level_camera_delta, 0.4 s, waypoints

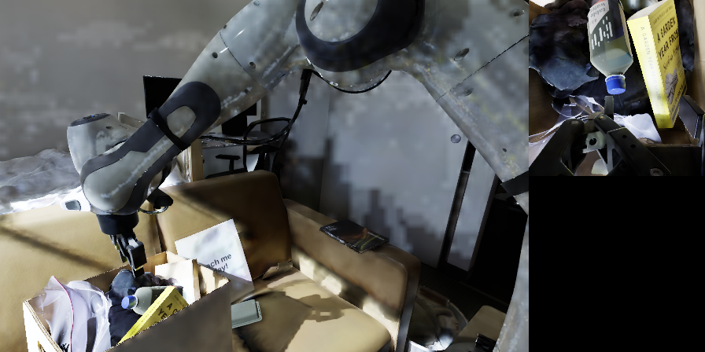R -298 384 560, 2 98 19, 73 11 -68, 63. Camera 445, 0 28 96, 100 -2 0

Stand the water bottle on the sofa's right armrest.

R466591516502483499501
